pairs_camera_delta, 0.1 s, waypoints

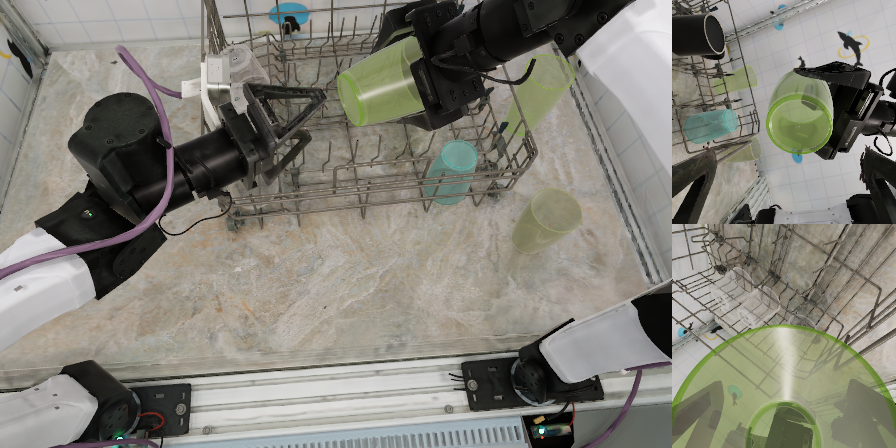R 68 -163 503, -54 7 84, 39 90 18, 80. L -33 -115 479, 85 -45 27, 20 -20 -96, 95. Camera 686, 0 -44 -90

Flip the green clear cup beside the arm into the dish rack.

R: position x=-2 y=-9 z=-16 rotation rx=+4.1 ry=-2.4 rz=+0.4 grip=-19 | L: position x=-1 y=-7 z=-13 rotation rx=+2.8 ry=+1.6 rz=-0.7 grip=+1
